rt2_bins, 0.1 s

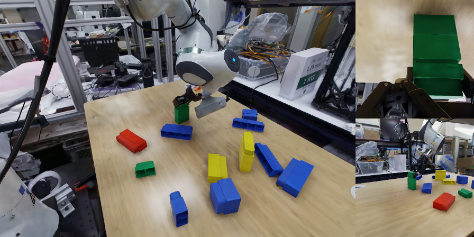R 599 175 96, -3 72 -69, -100 -2 1, 63. Camera 214 -398 474, 44 71 -55, 83 -55 -4

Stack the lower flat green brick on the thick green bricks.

0 128 128 128 128 128 128 186
